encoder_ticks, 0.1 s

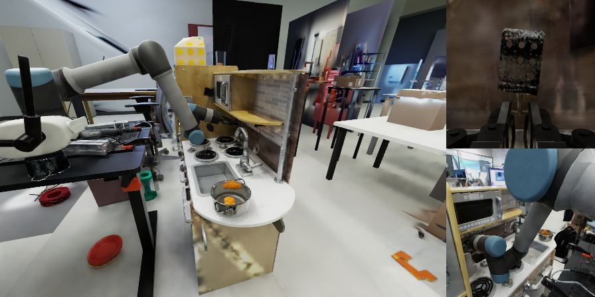R joints -176 -17 83 -228 -95 182, 817 171 136, 95 -2 -32, 2 100 0, 12. Camera 481 -802 405, 24 89 -39, 97 -26 0
46,1858,2998,-544,968,4114,12

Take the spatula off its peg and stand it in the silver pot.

55,1852,2993,-540,938,4127,0
